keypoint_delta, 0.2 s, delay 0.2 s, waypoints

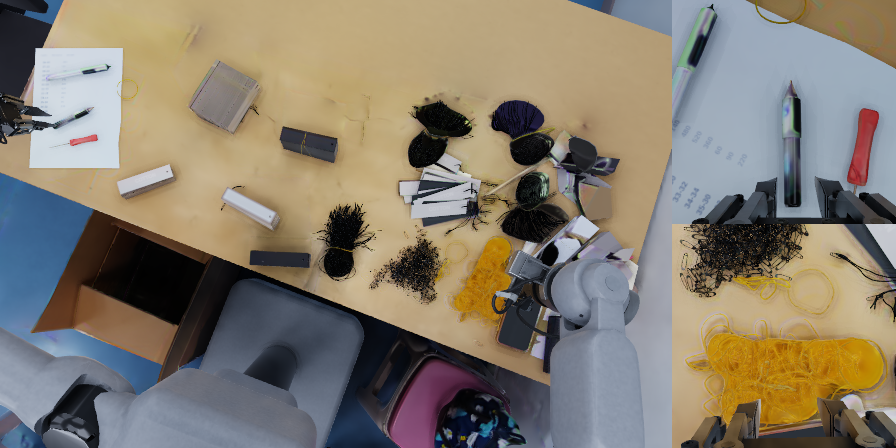R 352 985 -18, -3 100 2, 45 0 89, 39. L -661 1087 355, 34 92 18, 47 0 -88, 26. Camera 1137, 0 99 10, 100 0 0

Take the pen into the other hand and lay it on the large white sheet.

R499499501499500495503500503 L514421479484508488480508496
